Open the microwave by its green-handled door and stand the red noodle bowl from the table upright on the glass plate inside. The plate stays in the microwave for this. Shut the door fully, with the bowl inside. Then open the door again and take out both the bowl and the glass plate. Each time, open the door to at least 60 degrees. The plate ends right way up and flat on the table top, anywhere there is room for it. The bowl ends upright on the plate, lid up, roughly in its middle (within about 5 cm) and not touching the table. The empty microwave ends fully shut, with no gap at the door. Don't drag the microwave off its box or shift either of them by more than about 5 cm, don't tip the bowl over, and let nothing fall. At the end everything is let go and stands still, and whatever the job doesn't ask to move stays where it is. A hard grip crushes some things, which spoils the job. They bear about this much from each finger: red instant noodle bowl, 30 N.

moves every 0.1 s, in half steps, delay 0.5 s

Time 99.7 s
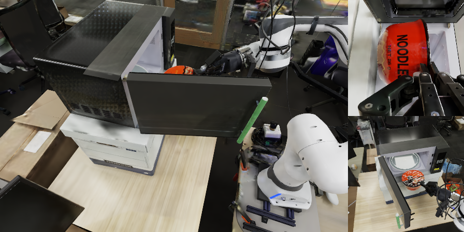C552 R516603379409501459498400500008e666570339

R345506563506524500500
R361506560506524500500
R381506557506522500500
R397508554506520500500
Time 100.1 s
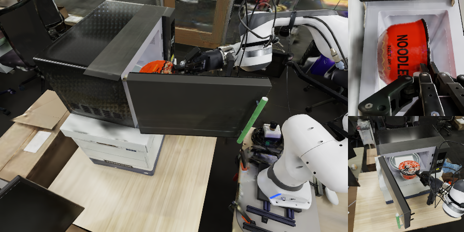C552 R495601383405499467500400503008e656569352

R423512546507518498500
R445518538507514498500
R464514530507512498515
R478508526506510500515
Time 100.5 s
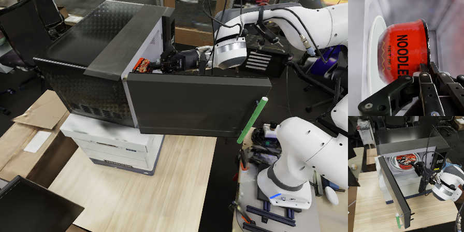C552 R473603389403499476500400503008e638566364

R483504524506508500512
R485506520507508498500
R486508516505506498500
R485508514505506498500
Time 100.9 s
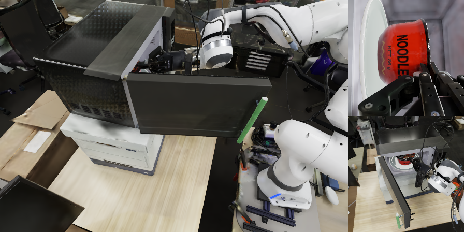C552 R467604391402499480500400503015e631566367

R487508513505506498500
R489506507503504497500
R494504504
R499504502
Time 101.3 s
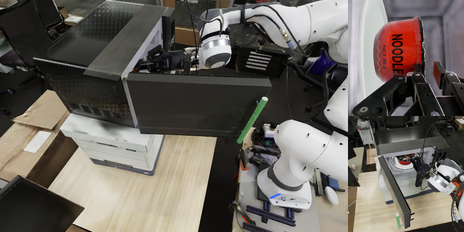C552 R466604393402499481501400502023e629566368

hold
R526502505
R552500509
R590498514
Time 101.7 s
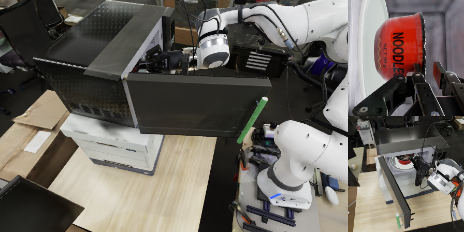C552 R464605394401499483500400500023e628566368

R623496511
R642490504497494501500
R649486496496492505500
R629484487496492507500
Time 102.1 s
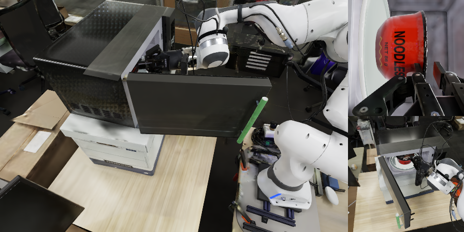C552 R465605395401500484500400500023e630565366

R606482479496490507500
R567482470496490507500
R538482464496490507500
R519482462496490505500
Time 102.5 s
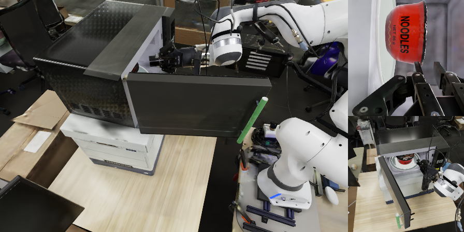C552 R482606402401504487497400498023e640565360

R512484464496490505500
R513484468499490504500
R514484473499490504500
R514484477498494506500
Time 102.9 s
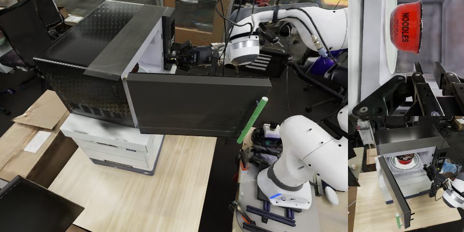C552 R494606403401502487498400499023e650566355

R513488487499496504500
R509494492
R503498497
hold
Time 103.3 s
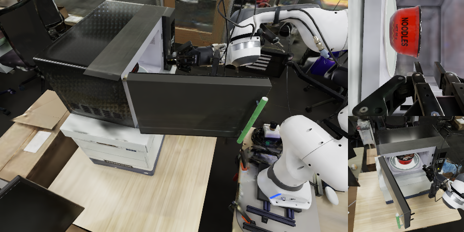C552 R494606401401502485498400499023e651566355

hold
R496502501
R496502501
R497502503
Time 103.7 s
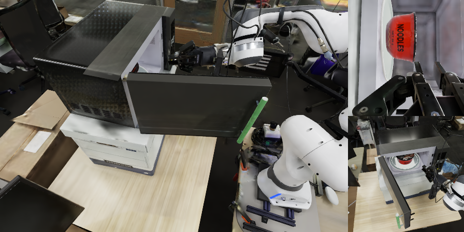C552 R496604399401500483500400500023e654568354

R497502503
R497502503
R497502503
R497502503
R523496500503502497478
R550490496504504493478
R579468472515510482481
R600452450524514474491
R604432419532518462500
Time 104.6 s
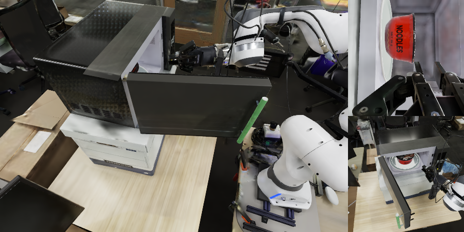C552 R496604399401500483500400500023e655568353

R578450432526516469500
R578442419530520462500
R579430406535522455500
R585408387540524446500
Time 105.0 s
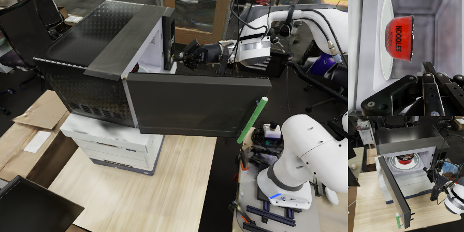C552 R503599396401507485494400494000e658566342

R588394372540524440500
R590392368537524435500
R585394369534534431500
R579392368535542429500
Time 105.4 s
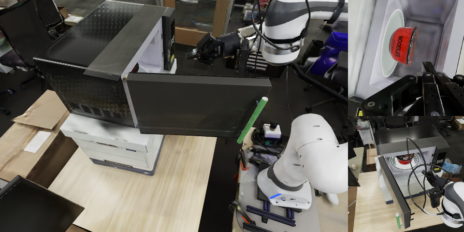C552 R514587381406533495469408477000e663565308

R576404363535552428500
R576414359536560426500
R577436355526558424500
R577452351517556426500
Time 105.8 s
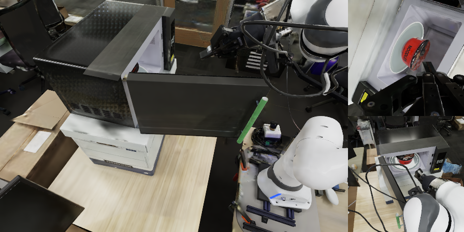C552 R524575362421561511439428467000e659570281

R566486370504546438500
R551512388494536449500
R533554429489524464500
R523584457488516475500
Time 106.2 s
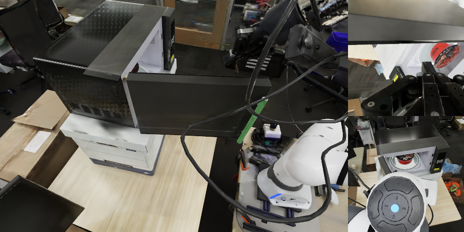C552 R537565337465584542406469483000e647577261

R513584505492506487500
R509576537496502494500
R508550570498488499500
R506526595501478503500
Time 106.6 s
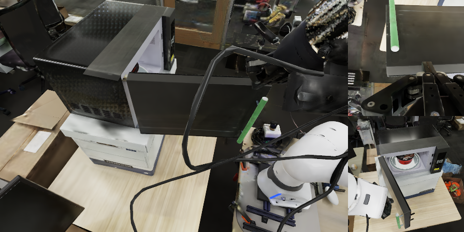C552 R546570321497589545400495504000e639577256

R501508625501456504500
R496502647501440504500
R479502666499426502500
R462504673499420502500
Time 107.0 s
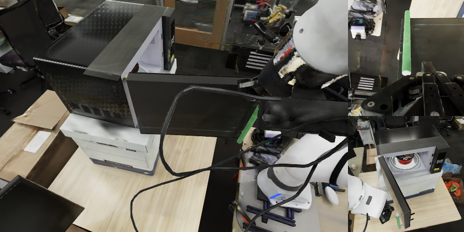C552 R548580325505591542400502509000e638577256

R437504673499416502500
R420502671499416502500
R399498664500416500500
R384494659500416500500
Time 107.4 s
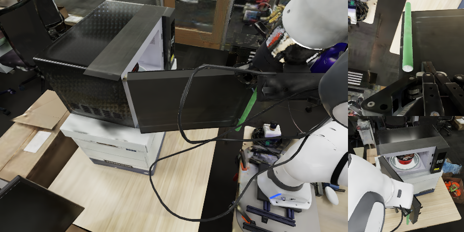C552 R549581346496590543401501489000e641573261

R378486640502422501500
R375480624502428501500
R383474600503438503500
R390472581503444503500
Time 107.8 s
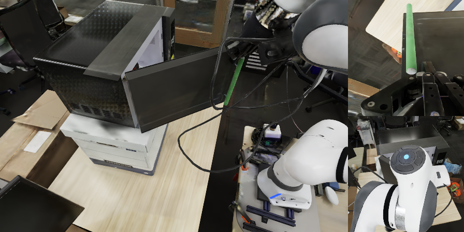C552 R542583373481591537411500454000e641562276

R403468562502452505500
R411466550502458507500
R423466539503464510500
R430466531503468510500
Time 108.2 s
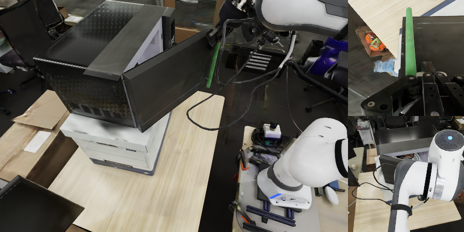C552 R527585393472592528432501427000e634551295

R436468527503470510500
R438468525502472511500
R441468524502472511500
R441470524503472510500
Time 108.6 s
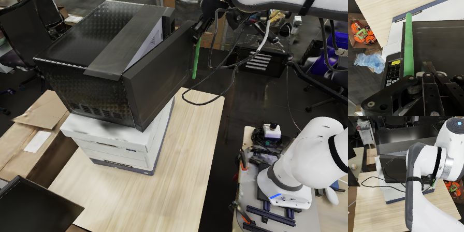C552 R516586401469592522446501416000e625547308

R439470524503474510500
R438470521501476509500
R436470520501476509500
R427470522502476511500
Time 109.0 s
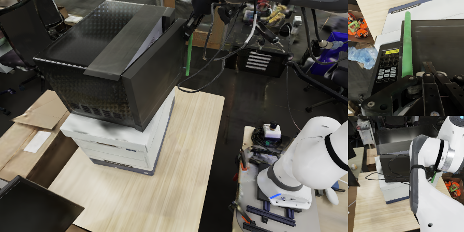C552 R509585405466592518456501410000e619545314

R417470527504476512500
R407470530504476514500
R410470528506480515500
R418470525505484516500
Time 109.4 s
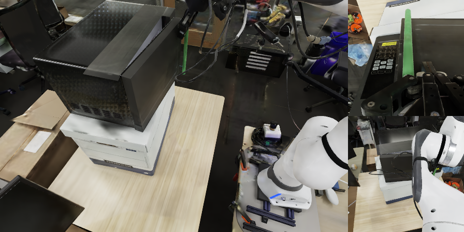C552 R506585407466593514462500407000e615545317

R430472518506488515500
R447472512506490515500
R477468505504490512500
R499464497504492512500
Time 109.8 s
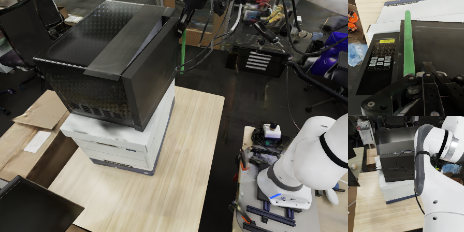C552 R503585408466593511469500405000e611545321

R503466497504492512500
R502470494503494510500
R501476492501494509500
R499480491501494509500
